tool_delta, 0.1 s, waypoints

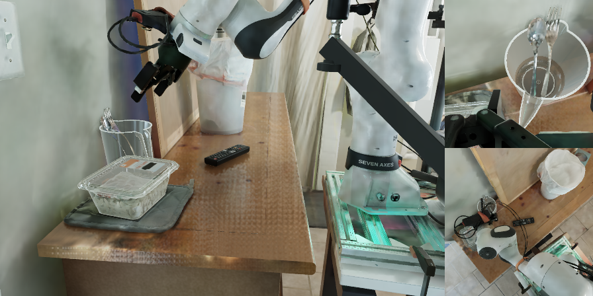R -180 150 894, -60 76 25, 40 1 92, 88. Camera 356, 0 29 96, 100 0 0

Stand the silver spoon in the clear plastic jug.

R498504497499500499499
